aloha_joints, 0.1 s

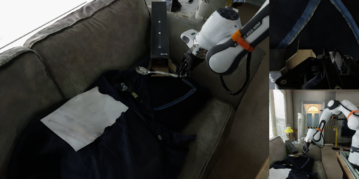R joints -59 45 26 -124 -44 175 -39, 541 -232 155, 30 6 -95, -62 77 -15, 17. Camera 213 398 818, 46 -48 -74, -72 -69 0
[-1.038, 0.791, 0.451, -2.161, -0.761, 3.061, -0.685, 0.19]

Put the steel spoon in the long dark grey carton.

[-1.040, 0.731, 0.445, -2.214, -0.765, 3.049, -0.671, 0.00]
